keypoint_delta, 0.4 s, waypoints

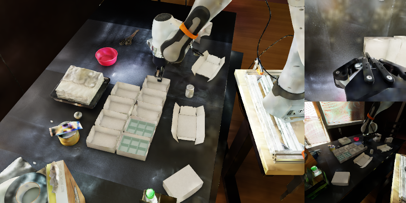R 40 883 907, 0 100 0, -29 0 -96, 6. Camera 916, 0 76 65, 100 0 0

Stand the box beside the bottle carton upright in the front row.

R501480498509499530492500472
